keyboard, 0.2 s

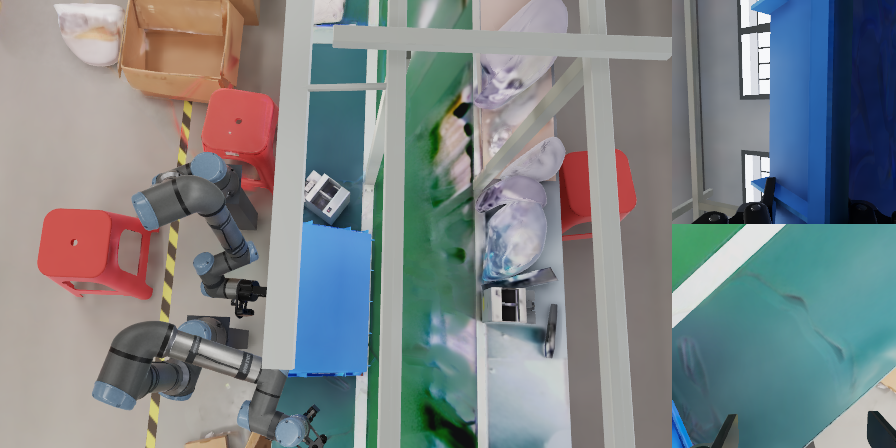R -108 1907 -262, 6 100 -6, -69 0 -72, 87. L -178 1910 163, 93 -36 -12, 36 93 -1, 38. Camera 2127, 0 98 21, 100 0 0

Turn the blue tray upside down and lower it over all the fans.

L> a5 f8 w1 e1 x10
